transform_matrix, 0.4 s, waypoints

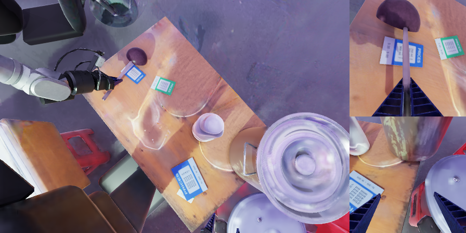R 238 -312 121, 77 23 -60, 29 -96 1, 103. L 291 451 54, 67 -6 -74, 23 -93 29, 12. Camera 306 74 761, 9 9 -99, 75 -66 1
right matrix: 0.569 0.290 0.769 0.238 0.181 -0.957 0.227 -0.312 0.802 0.010 -0.597 0.121; gripper: 0.103
left matrix: 0.703 0.233 0.671 0.291 0.364 -0.929 -0.058 0.451 0.611 0.286 -0.739 0.054; gripper: 0.012

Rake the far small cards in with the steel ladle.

left matrix: 0.698 0.176 0.694 0.299 0.321 -0.944 -0.083 0.474 0.640 0.280 -0.715 0.049; gripper: 0.000
